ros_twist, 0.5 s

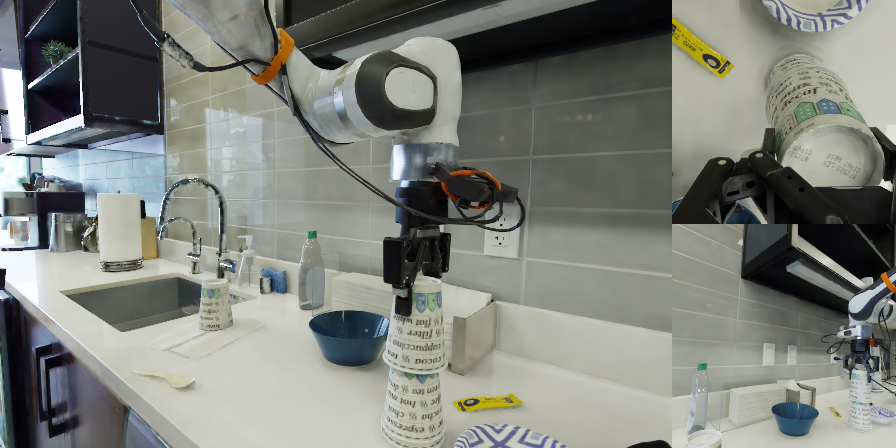R 545 -164 184, -2 0 -100, -100 0 2, 65. Camera 83 -418 341, 75 66 -9, 66 -75 1

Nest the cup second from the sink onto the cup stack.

twist: {linear: {x: -0.001, y: 0.000, z: -0.065}, angular: {x: 0.00, y: 0.00, z: 0.00}}
gripper: {position: 0.065}
